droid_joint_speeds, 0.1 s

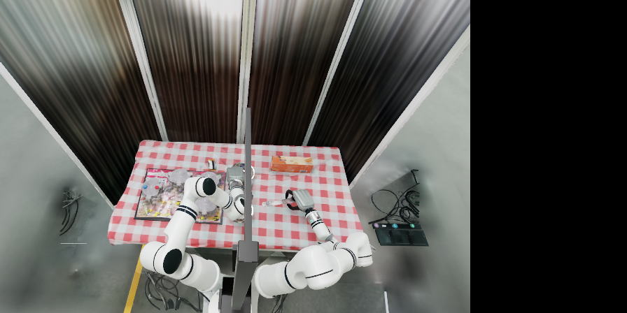R joints 24 -95 12 -60 -98 62 14, 414 -227 74, 7 74 -67, 89 26 38, 24, tips -22 100 109, -39 121 136, -35 88 77, -47 85 61, -66 89 51. L joints -105 -101 -9 -77 -37 70 42, 473 8 121, 5 -37 -93, 99 12 0, 93, tips 9 76 135, 22 155 141, 29 86 94, 42 85 73, 60 88 60. Camera -195 20 1352, 56 2 -83, 7 -100 2

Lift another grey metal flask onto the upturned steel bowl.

[0.00, 0.00, 0.00, 0.00, 0.00, 0.00, 0.00, 1.00, 0.000, 0.000, 0.000, 0.000, 0.000, 0.000, 0.000, 0.000, 0.000, 0.000, 0.000, 0.000, 0.000, 0.000, 0.000, 0.05, -0.15, 0.04, 0.15, 0.09, -0.03, -0.05, 0.33, 0.000, 0.000, 0.000, 0.000, 0.000, 0.000, 0.000, 0.000, 0.000, 0.000, 0.000, 0.000, 0.000, 0.000, 0.000]
